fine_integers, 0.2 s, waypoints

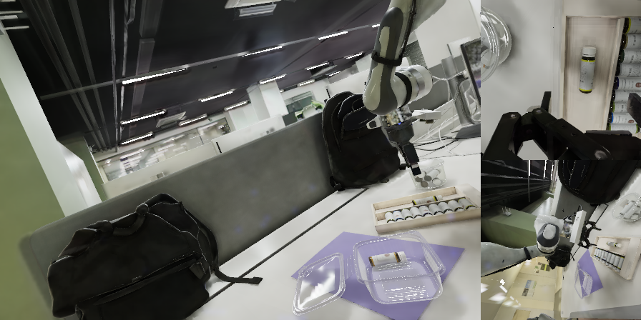R 515 -232 119, 1 -2 -100, -58 81 -2, 81. Camera 55 588 411, 88 -47 -6, -45 -81 -37
51462,-23215,11859,-9571,29917,-345,8054

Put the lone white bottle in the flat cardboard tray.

50562,-22278,12432,-9476,29984,2,8031
